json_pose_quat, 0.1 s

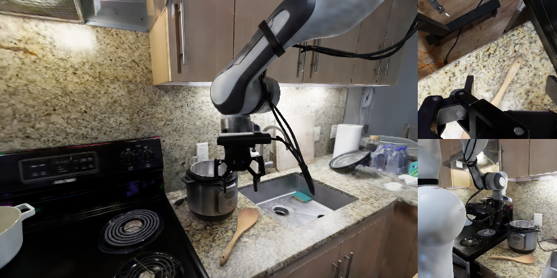R 415 128 254, -24 4 -97, 46 88 -8, 85. Camera 4 423 537, 88 -42 -24, -43 -90 -1
{"arm": {"position": [0.415, 0.128, 0.254], "rotation": [0.124, -0.242, -0.962, 0.011], "gripper": 0.085}}

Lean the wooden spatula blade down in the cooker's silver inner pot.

{"arm": {"position": [0.426, 0.128, 0.215], "rotation": [0.123, -0.304, -0.945, -0.009]}}
